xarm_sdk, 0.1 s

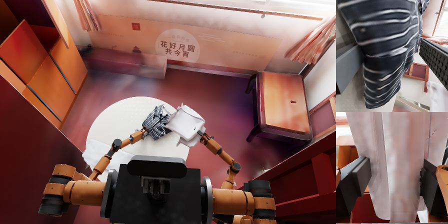R 471 -195 244, 69 73 -5, -3 -3 -100, 40. L 567 126 43, 67 -65 -37, 27 -26 93, 66. Camera -105 -31 1421, 52 2 -85, 6 -100 1
right.set_servo_cartesian([471.1, -194.8, 243.6, -92.7, 0.0, -43.3])
right.set_gripper_position(472)
left.set_servo_cartesian([567.3, 125.6, 42.6, 111.8, 0.3, 45.9])
left.set_gripper_position(771)

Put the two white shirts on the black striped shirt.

right.set_servo_cartesian([471.1, -194.8, 243.4, -92.8, 0.1, -43.3])
right.set_gripper_position(0)
left.set_servo_cartesian([565.8, 127.3, 40.4, 112.0, 0.2, 46.0])
left.set_gripper_position(777)
